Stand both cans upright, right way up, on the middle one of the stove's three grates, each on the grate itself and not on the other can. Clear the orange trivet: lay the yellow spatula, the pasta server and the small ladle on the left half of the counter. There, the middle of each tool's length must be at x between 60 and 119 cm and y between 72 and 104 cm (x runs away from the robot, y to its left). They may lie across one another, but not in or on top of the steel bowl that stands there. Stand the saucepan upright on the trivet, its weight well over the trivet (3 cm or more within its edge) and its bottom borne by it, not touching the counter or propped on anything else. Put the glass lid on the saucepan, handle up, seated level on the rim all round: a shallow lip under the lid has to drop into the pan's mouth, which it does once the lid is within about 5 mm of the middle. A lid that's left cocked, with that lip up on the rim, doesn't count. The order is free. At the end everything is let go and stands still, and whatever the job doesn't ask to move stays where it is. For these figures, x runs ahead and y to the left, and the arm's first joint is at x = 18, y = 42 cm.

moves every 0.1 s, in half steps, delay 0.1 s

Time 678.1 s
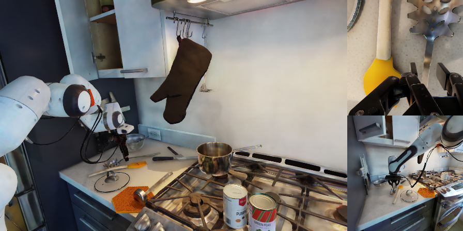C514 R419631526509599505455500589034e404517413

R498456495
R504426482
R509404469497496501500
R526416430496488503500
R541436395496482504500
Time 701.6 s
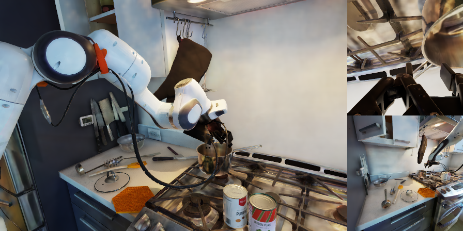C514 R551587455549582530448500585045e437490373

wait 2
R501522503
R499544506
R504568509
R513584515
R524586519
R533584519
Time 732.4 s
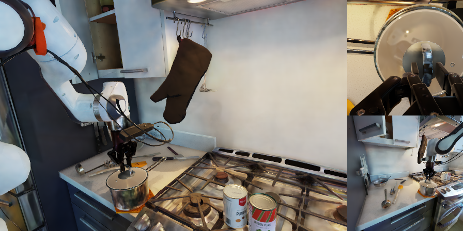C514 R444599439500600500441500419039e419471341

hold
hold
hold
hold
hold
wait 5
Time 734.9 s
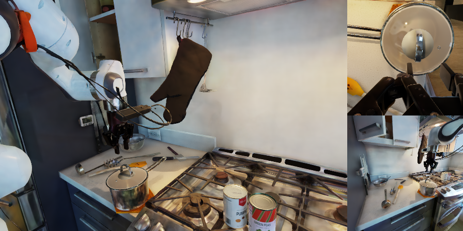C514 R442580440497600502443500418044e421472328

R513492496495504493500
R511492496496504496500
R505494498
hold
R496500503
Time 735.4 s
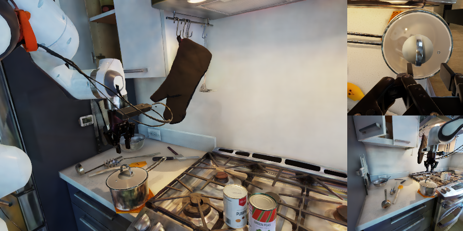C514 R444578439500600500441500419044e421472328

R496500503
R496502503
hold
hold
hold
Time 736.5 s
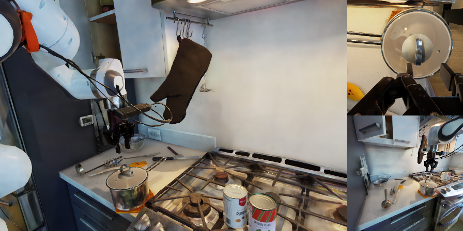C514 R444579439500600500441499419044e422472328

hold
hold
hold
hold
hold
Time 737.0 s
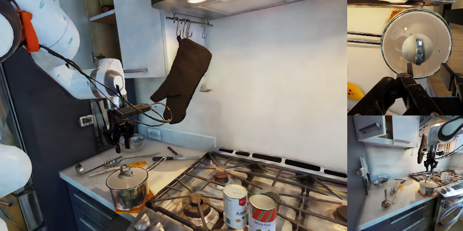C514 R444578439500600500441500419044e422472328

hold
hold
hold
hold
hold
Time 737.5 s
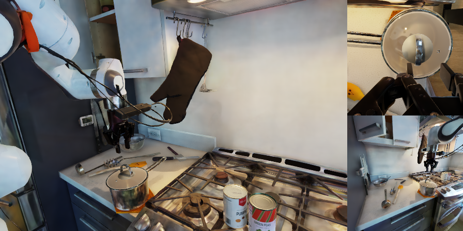C514 R444578439500600500441500419044e422472328

done
